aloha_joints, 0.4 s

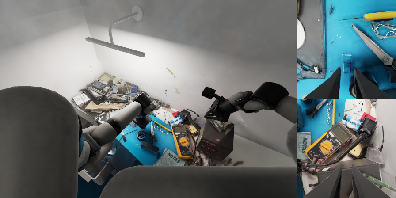R joints 6 73 3 -144 32 58 -37, 433 -204 202, 26 39 -88, 82 -57 -1, 16. L joints -16 16 -37 -90 -5 79 -28, 486 97 32, 9 -7 -99, -66 -75 -1, 21. Torso joints 720. Base. Camera 65 61 680, 70 0 -71, 1 -100 0
[-0.287, 0.286, -0.649, -1.572, -0.089, 1.380, -0.482, 0.24, 0.111, 1.278, 0.047, -2.509, 0.561, 1.019, -0.650, 0.17, 0.720, 0.000, 0.000, 0.000]

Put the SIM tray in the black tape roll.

[-0.287, 0.254, -0.644, -1.514, -0.093, 1.346, -0.475, 0.32, 0.111, 1.278, 0.047, -2.509, 0.561, 1.019, -0.650, 0.19, 0.720, 0.000, 0.000, 0.001]
